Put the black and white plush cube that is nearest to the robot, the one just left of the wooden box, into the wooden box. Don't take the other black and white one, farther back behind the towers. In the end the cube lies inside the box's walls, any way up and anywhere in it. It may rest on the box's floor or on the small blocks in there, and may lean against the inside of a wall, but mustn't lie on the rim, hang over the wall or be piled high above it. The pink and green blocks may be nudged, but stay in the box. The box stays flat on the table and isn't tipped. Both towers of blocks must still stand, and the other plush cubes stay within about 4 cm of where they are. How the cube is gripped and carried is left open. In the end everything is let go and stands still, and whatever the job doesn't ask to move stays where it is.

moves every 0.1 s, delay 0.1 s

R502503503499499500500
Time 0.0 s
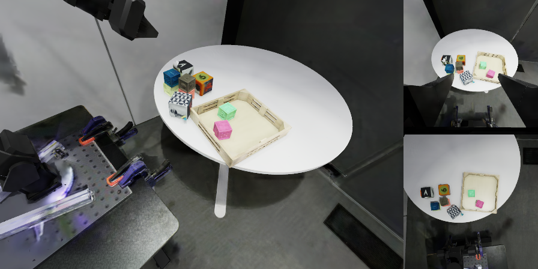C552 R472540352558560555569499428086

R508512511497496501500
R515526522495492502500
R521538531493488503500
R524552536492485504500
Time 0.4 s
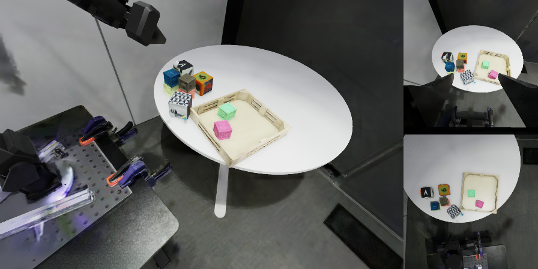C552 R475547358552564556574497433086

R525562537492482504500
R523570535493481504500
R520574531494481505500
R515575525495482505500
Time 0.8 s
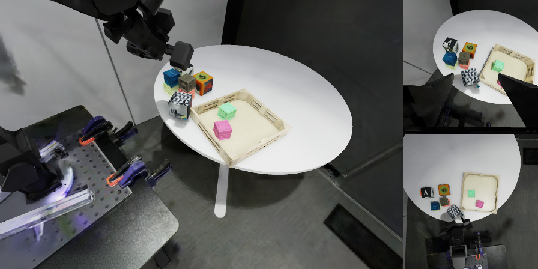C552 R484573373534573559589496454086

R509570520496484504500
R505561514498486503500
R502547508499489503500
R501528503500494502500
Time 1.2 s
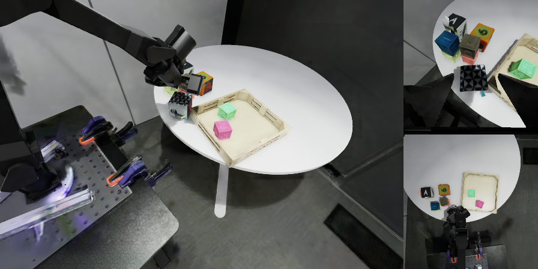C552 R487600380516577561596500474086

R500511502
hold
hold
hold
